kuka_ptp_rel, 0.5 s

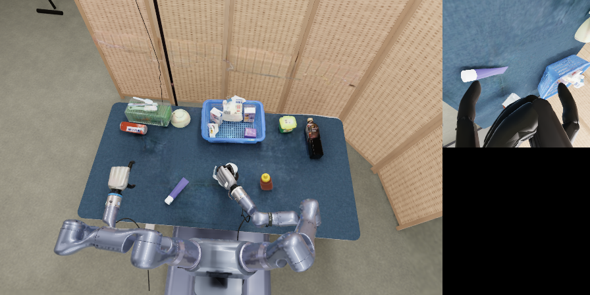R joints 41 -109 22 -104 -54 56 -144, 416 -28 126, 50 -19 -84, 45 89 7, 63, tips -34 88 122, -50 138 136, -46 76 90, -56 72 72, -63 75 51. L joints -7 -66 -4 -94 82 82 4, 348 431 176, 41 -54 -73, 89 4 46, 96, tips 30 74 132, 43 155 135, 39 78 82, 46 79 64, 56 80 46. Camera -110 17 1359, 47 1 -88, 4 -100 2

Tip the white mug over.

R: PTP_REL {A1 3.60, A2 5.89, A3 11.83, A4 -7.26, A5 25.96, A6 -0.93, A7 1.50}
R: GRIP(19.2)
L: GRIP(95.4)
